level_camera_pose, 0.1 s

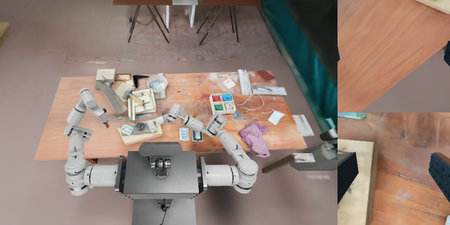R -26 1196 659, -16 85 50, 94 -3 35, 64. L -451 1109 571, 2 100 -6, 75 -6 -66, 94. Camera 1336, 1 86 51, 100 -1 0
R493799415484585550594497535064 L387777393502600494575494434094

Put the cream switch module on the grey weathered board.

R519787426489590541596500527064
